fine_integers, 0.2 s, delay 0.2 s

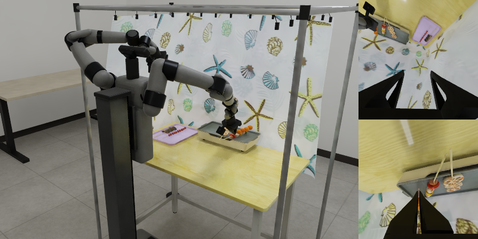R 548 -236 128, 45 -3 -89, 21 97 7, 2. L 262 78 517, 60 17 -78, -40 91 -11, 60. Camera -1026 -1118 858, 72 60 -34, 64 -77 0
54761,-23640,12757,3079,26560,257,207,26194,7818,51732,-5607,24043,429,5979

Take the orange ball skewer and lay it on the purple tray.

51265,-22880,14958,2861,26553,3206,0,25007,3187,52612,-6675,24001,1164,6038
